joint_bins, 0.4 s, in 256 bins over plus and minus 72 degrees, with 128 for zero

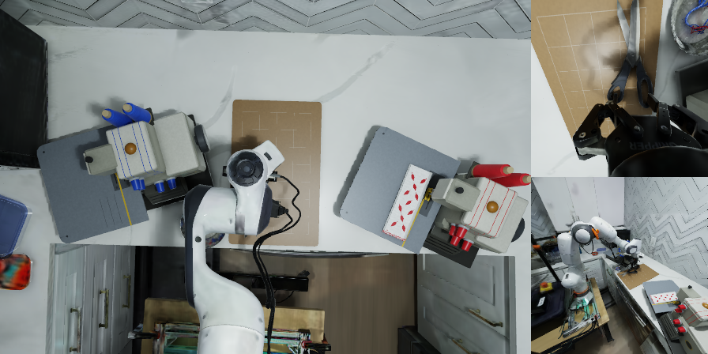R joints -20 9 19 -119 -4 129 2, 573 -20 38, 0 0 -100, 4 100 0, 69. Camera 536 -60 1147, 3 0 -100, 7 -100 0

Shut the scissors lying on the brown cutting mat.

128 130 128 127 127 131 129 199
